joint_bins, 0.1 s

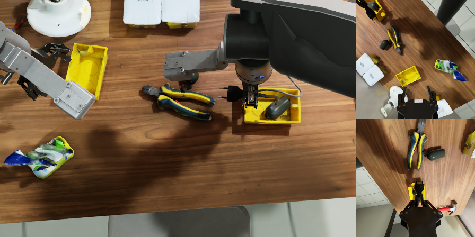R joints 123 20 -136 -100 70 56 40, 389 -134 100, 1 -18 -98, 99 -12 3, 9. L joints -108 64 112 -107 -8 5 -73, 411 240 125, 13 -11 -99, -80 57 -17, 70. Camera 153 -4 850, 24 1 -97, 2 -100 -1

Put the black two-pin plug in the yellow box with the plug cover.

131 123 121 128 119 125 138 0 128 128 128 128 128 128 128 255
